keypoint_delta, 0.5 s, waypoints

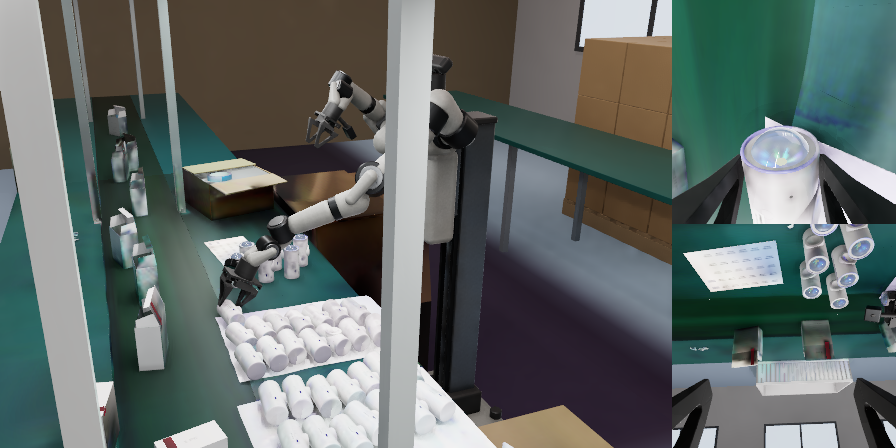R -72 468 2051, -54 81 -22, 33 -3 -94, 89. L -293 816 1593, -46 86 -22, 78 51 37, 47. Camera 853, 0 34 94, 100 0 0

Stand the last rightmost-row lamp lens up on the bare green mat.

L517466508486494500508507508
